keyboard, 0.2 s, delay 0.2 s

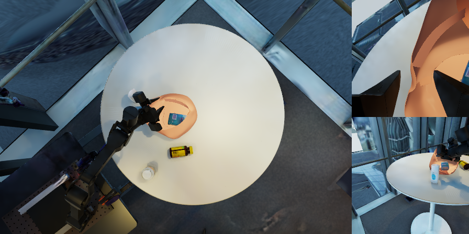R -82 1058 185, 68 43 60, 41 45 -79, 40. Camera 1185, -1 99 12, 100 1 0

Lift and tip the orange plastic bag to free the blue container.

> d5 f6 w7 l1
